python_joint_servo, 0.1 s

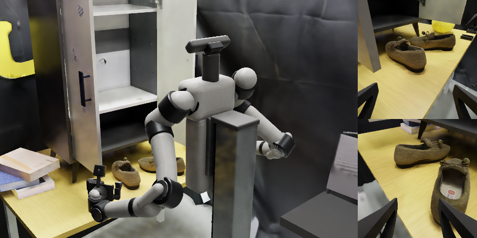R joints 49 39 25 -124 22 -9 -60, 360 -202 133, 55 79 -27, 82 -57 -1, 49. L joints 50 36 30 -114 34 -21 -72, 333 251 149, 59 -81 -9, -81 -59 0, 89. Torso joints 708. Base. Camera -1000 982 968, 73 -59 -34, -63 -77 0
right.servo_j([0.848, 0.678, 0.439, -2.160, 0.376, -0.149, -1.051])
right.gripper.move(0.049)
left.servo_j([0.872, 0.636, 0.527, -1.983, 0.598, -0.373, -1.255])
left.gripper.move(0.089)
torso.move(0.708)
base.move(0.000, 0.000, 0.000)

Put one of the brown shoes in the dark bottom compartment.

right.servo_j([0.810, 0.708, 0.369, -2.243, 0.269, 0.019, -0.962])
right.gripper.move(0.050)
